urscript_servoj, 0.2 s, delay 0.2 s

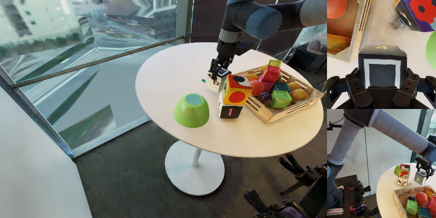R joints -199 -56 84 -118 -90 153, 688 -90 98, -1 0 -100, -14 99 0, 67. Camera 320 451 501, 58 -38 -72, -55 -84 0
servoj([-3.4654, -0.9830, 1.4697, -2.0522, -1.5749, 2.6762])
rq_move(53)

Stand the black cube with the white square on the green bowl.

servoj([-3.4654, -0.9894, 1.4660, -2.0497, -1.5760, 2.6760])
rq_move(173)
